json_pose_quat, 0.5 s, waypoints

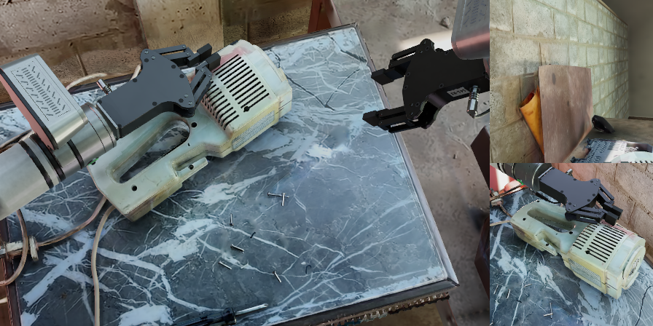R 403 -204 152, 31 53 -79, 87 -49 1, 45. L 521 -45 109, 40 -91 -10, -91 -40 -3, 11. Camera 119 21 790, 36 -10 -93, -26 -96 0
{"right": {"position": [0.403, -0.204, 0.152], "rotation": [0.161, -0.817, -0.478, -0.281], "gripper": 0.045}, "left": {"position": [0.521, -0.045, 0.109], "rotation": [0.356, 0.616, -0.414, 0.567], "gripper": 0.011}}

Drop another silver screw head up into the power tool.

{"right": {"position": [0.402, -0.205, 0.152], "gripper": 0.046}, "left": {"position": [0.520, -0.041, 0.119], "rotation": [0.357, 0.618, -0.412, 0.567], "gripper": 0.010}}
